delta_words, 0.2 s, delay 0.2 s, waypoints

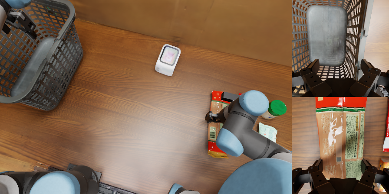R 314 797 169, 0 100 0, 97 0 -26, 70. L -389 474 383, 0 100 -1, 97 0 -26, 85. Camera 820, 0 94 34, 100 0 0

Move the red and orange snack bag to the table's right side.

R right 1 tipaway 0 open 15 L down 1 tipaway 0 open 1
